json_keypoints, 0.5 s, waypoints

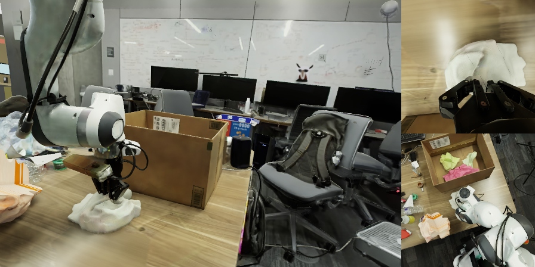R 513 66 40, -1 0 -100, 27 96 0, 9. Camera 3 -264 436, 96 12 -25, 15 -99 9
{"arm": {"points": [514.0, 65.9, 160.3, 509.2, 51.4, 40.4, 517.1, 79.7, 40.2]}}

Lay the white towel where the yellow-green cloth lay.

{"arm": {"points": [504.0, 67.3, 332.0, 500.6, 57.5, 212.1, 505.8, 76.8, 212.0]}}
